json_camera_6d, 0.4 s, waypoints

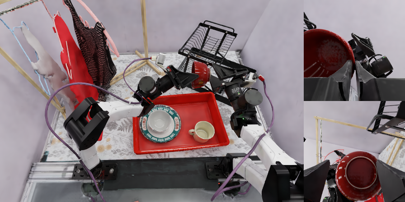R 257 -124 707, -27 -90 35, 11 33 94, 85. L 167 -105 673, 82 -56 -8, 3 18 -98, 7. Camera 850, -3 -52 -86
{"right": {"position": [0.257, -0.124, 0.707], "rotation": [0.955, -0.296, -0.011, 0.113, 0.331, 0.937], "gripper": 0.085}, "left": {"position": [0.167, -0.105, 0.673], "rotation": [-0.565, -0.808, -0.168, 0.030, 0.184, -0.983], "gripper": 0.007}}

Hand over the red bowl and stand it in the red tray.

{"right": {"position": [0.331, -0.130, 0.714], "rotation": [0.987, -0.065, -0.146, 0.160, 0.381, 0.911], "gripper": 0.084}, "left": {"position": [0.158, -0.091, 0.685], "rotation": [-0.366, -0.854, -0.370, 0.097, 0.360, -0.928], "gripper": 0.000}}
